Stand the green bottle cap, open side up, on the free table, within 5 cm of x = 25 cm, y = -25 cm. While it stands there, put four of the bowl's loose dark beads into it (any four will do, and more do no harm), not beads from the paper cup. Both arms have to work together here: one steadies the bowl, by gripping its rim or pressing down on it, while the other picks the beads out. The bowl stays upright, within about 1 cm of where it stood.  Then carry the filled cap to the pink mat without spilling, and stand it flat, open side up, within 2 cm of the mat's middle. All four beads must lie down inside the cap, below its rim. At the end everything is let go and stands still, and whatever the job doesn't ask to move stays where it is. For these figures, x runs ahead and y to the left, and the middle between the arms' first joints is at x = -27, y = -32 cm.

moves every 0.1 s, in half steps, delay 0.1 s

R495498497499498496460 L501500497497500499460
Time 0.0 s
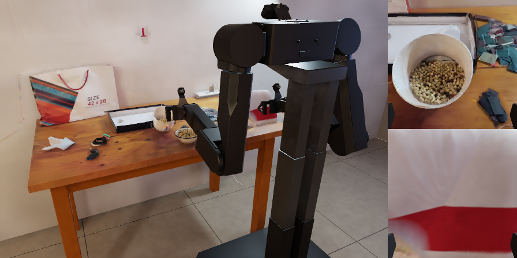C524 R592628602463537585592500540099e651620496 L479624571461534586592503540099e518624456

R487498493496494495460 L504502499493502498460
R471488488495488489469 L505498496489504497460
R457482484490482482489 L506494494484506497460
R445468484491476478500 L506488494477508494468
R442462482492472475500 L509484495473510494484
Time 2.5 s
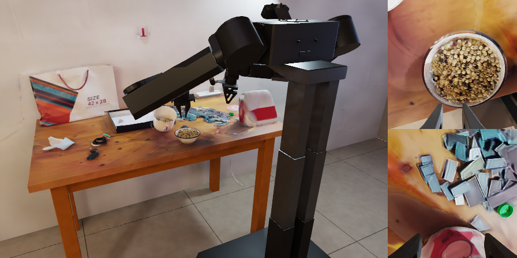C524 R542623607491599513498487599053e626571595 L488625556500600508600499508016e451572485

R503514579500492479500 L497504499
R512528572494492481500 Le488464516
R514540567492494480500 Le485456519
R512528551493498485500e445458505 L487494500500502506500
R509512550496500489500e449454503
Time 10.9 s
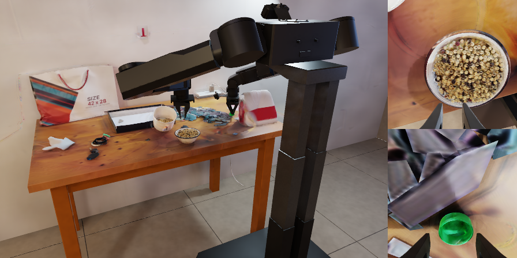C524 R555650639505600501517499599039e603562596 L487625556499600507600500508016e447558491

R487478510
R489480512
R493486511
R495486510
R495490506
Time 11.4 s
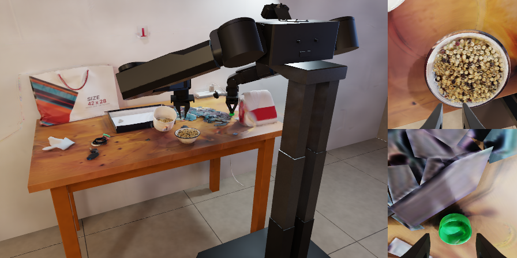C524 R554648640504600501518499598039e603561596 L487625556499600507600500508016e447558491

R496496501
hold
hold
R499508498
R502514499
R504514499
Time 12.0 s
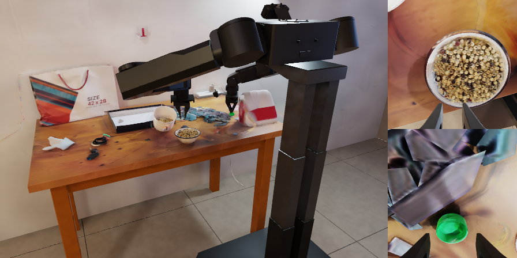C524 R554648641502600501518498598039e603561596 L487625556499600507600500508016e447558491

R503516497
R498520492
R497522490
R496526489
R498528488
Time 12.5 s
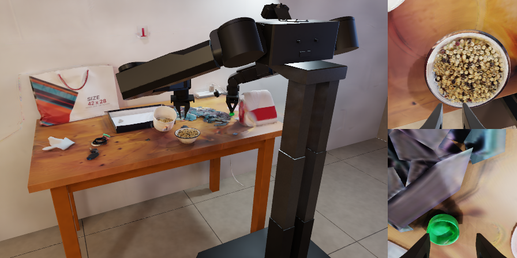C524 R554649642501600502519498598039e602561596 L487625556499600507600500508016e447558491

R498524488499498496486
R500518487499498496486
R501514489501498496492
R498514488
R500514487499494496500
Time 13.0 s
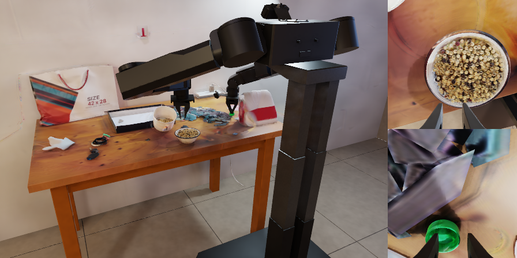C524 R554650642501600502520498598024e600562595 L487625556499600507600500508016e447558491

R500514487499496496500
R497510490
R496504493
R497500497
hold
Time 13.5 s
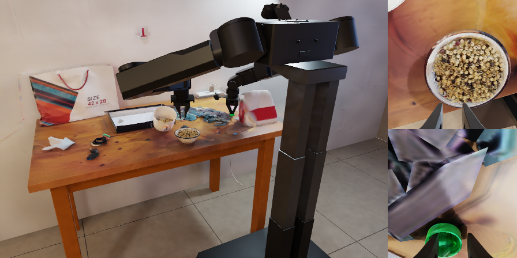C524 R554652641503600501519498598024e600563595 L487625556499600507600500508016e447558491

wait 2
R499496503
R501492504
R502484508
R504476511
R502472508
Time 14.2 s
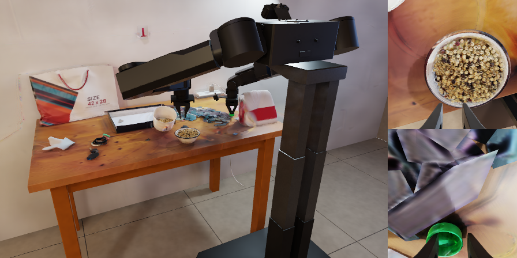C524 R554652639504600501517499599024e600562595 L487625556499600507600500508016e447558491

R506468513
R507472508501502504520
R503478503501504504520
R501484502499502504512
R504492505
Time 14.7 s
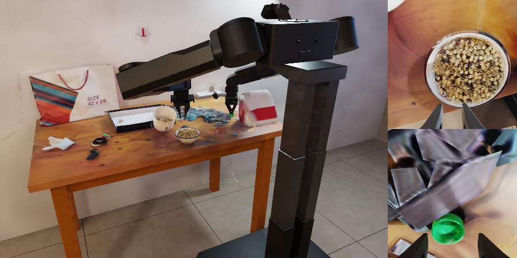C524 R553648638505600502516498599043e604561596 L487625556499600507600500508016e447558491

R509500510
R509502510
R509502510
R509502510
R511500509
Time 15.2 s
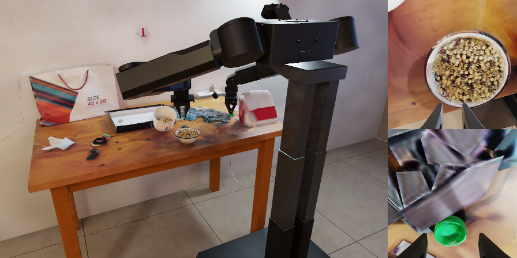C524 R553648638504600502516498599044e604561596 L487625556499600507600500508016e447558491

R508500506
R508500506
R508500506
R508500504
R506500505
R505500503
R505500503
R505500503
R505500503
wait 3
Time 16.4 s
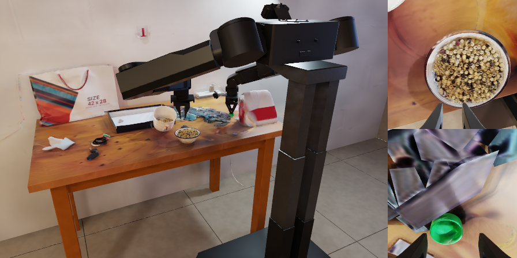C524 R554649639503600502517498599044e604561597 L487625556499600507600500508016e447558491

R499500498
R499500496499498498500
R495500491497492497500
R491500486496490495500
R491504492499494496500
R480508489500494500500
R481512491
